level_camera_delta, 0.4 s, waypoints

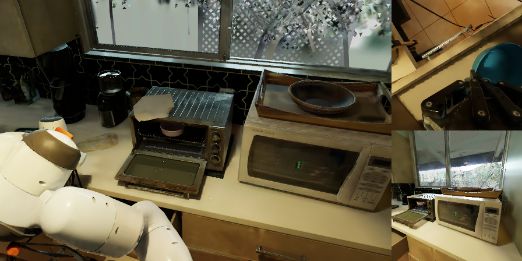R -499 831 772, -5 99 -9, -68 4 73, 3. Camera 862, 0 56 83, 100 0 0

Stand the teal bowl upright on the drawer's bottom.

R506640521502500501497
